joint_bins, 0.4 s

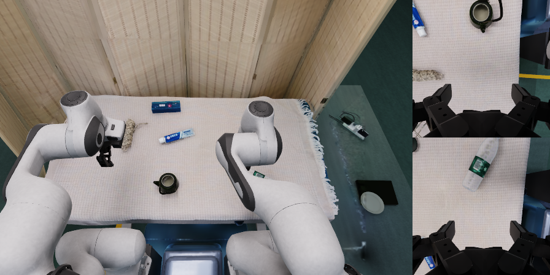R joints 3 -41 5 -156 3 119 49, 339 -203 302, 7 0 -100, -100 -2 -7, 79. L joints 2 -42 5 -153 3 113 50, 332 294 326, 4 -2 -100, -100 1 -4, 85. Camera -123 -46 1156, 54 -1 -84, 1 -100 2

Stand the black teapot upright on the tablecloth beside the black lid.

139 144 149 123 137 155 151 213 135 133 140 132 136 129 142 255
